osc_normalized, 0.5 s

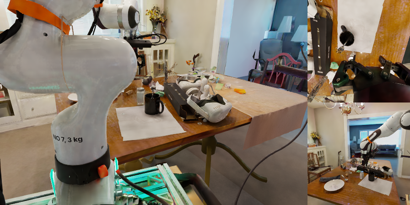R 545 -229 202, -1 2 -100, -6 100 2, 87. Camera -403 -35 416, 89 -30 -35, -32 -95 1

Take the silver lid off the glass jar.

[0.046, -0.100, -0.128, -0.011, -0.001, -0.001, -1.00]
